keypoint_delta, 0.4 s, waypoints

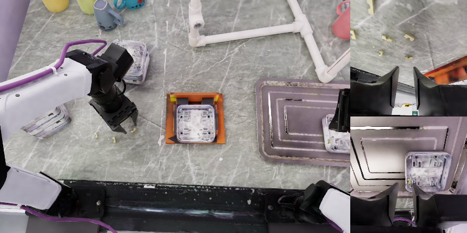R 407 625 198, 3 93 38, 100 -1 -7, 30. L -147 661 213, 2 100 -3, 76 0 65, 30. Camera 706, -2 94 34, 100 2 0

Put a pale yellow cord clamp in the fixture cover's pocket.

R500500500500500500500500500 L500509502500499500502499497
